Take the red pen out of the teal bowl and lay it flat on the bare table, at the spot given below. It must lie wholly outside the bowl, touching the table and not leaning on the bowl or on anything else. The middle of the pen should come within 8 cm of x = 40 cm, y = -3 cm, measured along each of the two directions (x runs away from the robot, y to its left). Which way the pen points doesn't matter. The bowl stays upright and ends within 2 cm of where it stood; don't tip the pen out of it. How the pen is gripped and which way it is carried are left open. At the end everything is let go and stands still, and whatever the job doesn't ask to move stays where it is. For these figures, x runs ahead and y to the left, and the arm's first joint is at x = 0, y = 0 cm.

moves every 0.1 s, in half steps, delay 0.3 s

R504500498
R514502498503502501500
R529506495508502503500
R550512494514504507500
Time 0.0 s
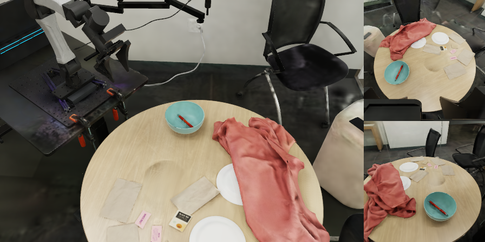C546 R438684482560567456441500419073

R568530494522506509500
R578548501527510514500
R584562504531514519500
R590574508533516522500
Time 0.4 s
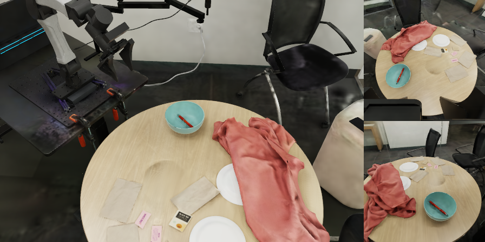C546 R446682480561567458441502419073

R596586512534520524500
R597602518532522525500
R597616527531524527500
R592628536530524530500
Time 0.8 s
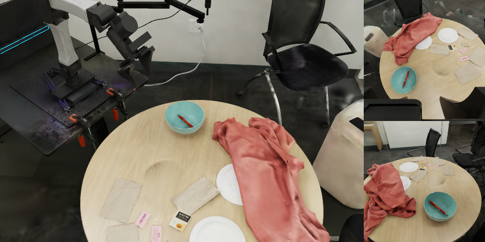C546 R463689479555576465438509422073

R586636541525524530500
R573644547524524531500
R560648551519524531500
R549646552516524530500
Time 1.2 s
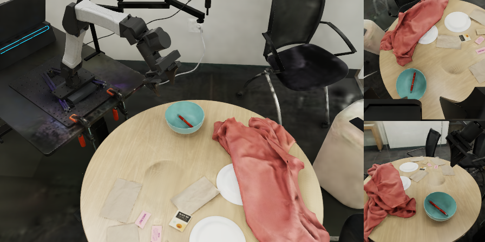C546 R483705483545584471431512429073

R535640550514524529500
R522628547511522528500
R510610540508518525500
R500590533506516522500
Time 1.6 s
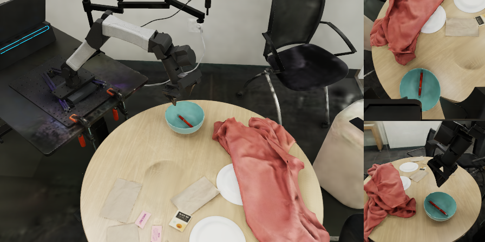C546 R496726490534591475424510436073

R490568525504512518500
R485548514502510514500
R481536507502506513500
R482532504502504513500
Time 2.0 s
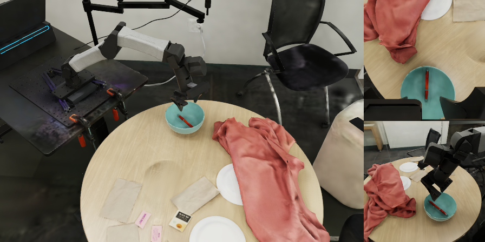C546 R500737496526593476420507441073

R482532504502504513500
R482532504502504513500
R480534505502504513500
R480534505502502513500
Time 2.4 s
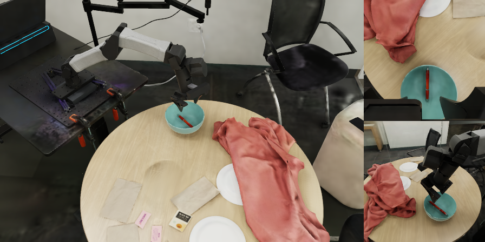C546 R500738496526593476419507442073

R485524505501500511500
R491514504501500506500
R497504504
R504494503
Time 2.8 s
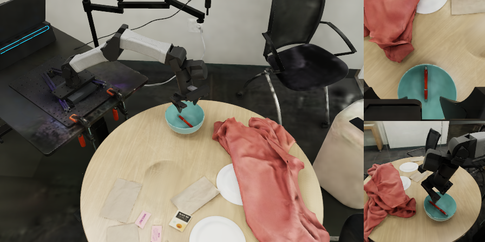C546 R498741496521595476418504443073

R505492502
R505492502
R506492499
R505492497
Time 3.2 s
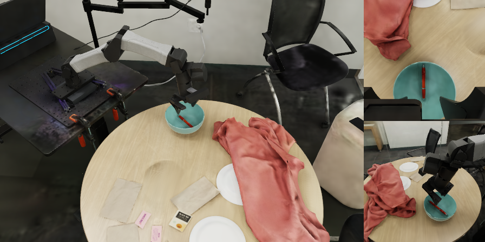C546 R496743497519595476418502443073

R505492497
R505492497
R505492497
R504492498
R504494498
R502496499
R502496499
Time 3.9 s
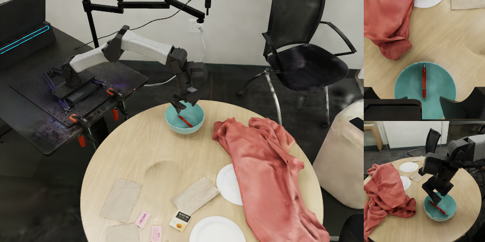C546 R497742497519595476418502443073

R503526496502500499466
R505556497504500503466
R503558496504500503478
R499578498507500506500
R495586498508500507507
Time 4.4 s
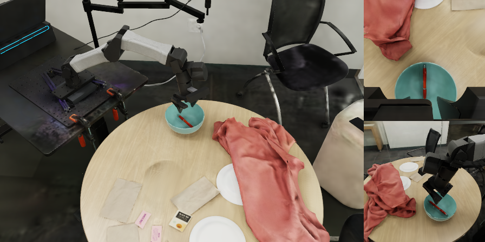C546 R498742496521595476418504443039

R494590501509500509500
R491582504509500509500
R490574502508500507500
R494560501506500504500
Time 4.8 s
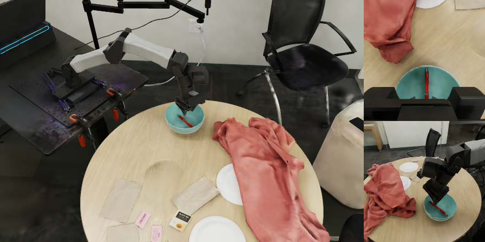C546 R500749496521595476418504443037

R497552499
R493554499504500505500
R489558501505500506500
R486558502506500508500
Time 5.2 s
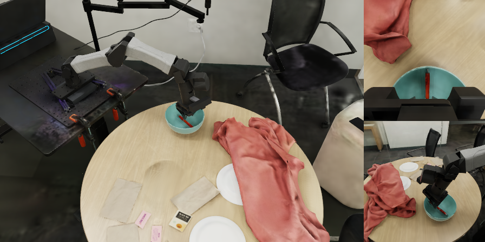C546 R500754496521595477418504443037

R485556501506500508500
R485556501506500508500
R487548502505500506500
R487542502505500506500
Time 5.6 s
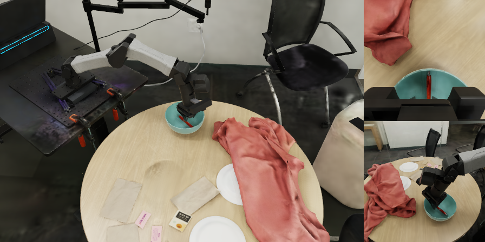C546 R501757496521595477418504443037

R487536502505500506500
R487534500505500506500
R487534500505500506500
R487534502505500506500
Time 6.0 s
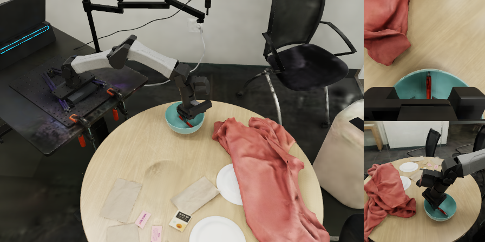C546 R501759496520595477418504443037

R488530499504500505500
R493518499
R496504497
hold
hold
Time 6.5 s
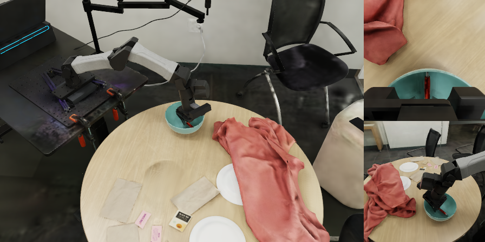C546 R499764496518596479418502443037

R496500502
R499496503
R501494502
R503494501
